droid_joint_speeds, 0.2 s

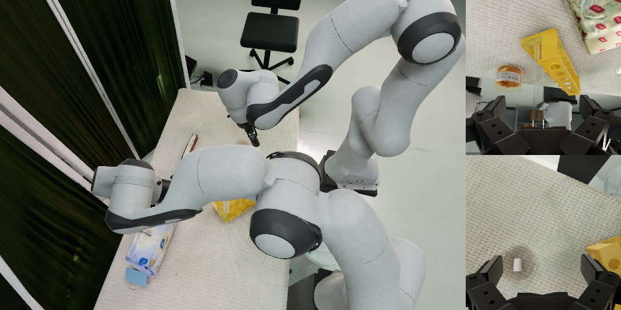R joints 21 -4 -14 -143 -9 122 120, 384 -226 166, -27 -15 -95, -47 88 0, 85. L joints -23 43 21 -82 -33 74 -64, 511 73 166, -71 -29 -64, 39 -92 -1, 85. Camera 319 378 1002, 12 -51 -85, -97 -24 0

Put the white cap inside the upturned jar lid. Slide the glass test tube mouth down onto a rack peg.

[0.00, -0.01, 0.00, 0.00, 0.00, 0.00, 0.00, 0.00, 0.00, 0.00, 0.00, 0.00, 0.00, 0.00, 0.00, 0.00]
